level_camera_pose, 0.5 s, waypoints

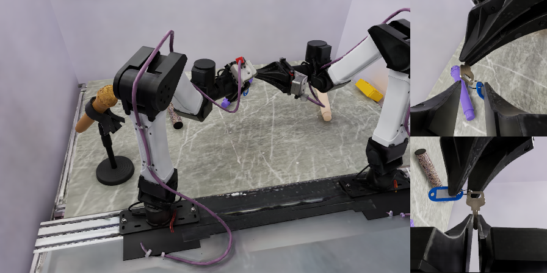R 159 491 870, -98 3 -22, -3 -100 4, 6. L 121 503 849, 80 0 60, 50 54 -67, 31. Camera 687, 0 65 76, 100 1 0
R540623467402503478497400504006 L530626462580500560550554433031

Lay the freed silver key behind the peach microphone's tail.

R540623467402503478497400504000 L530625461581501559549554431032
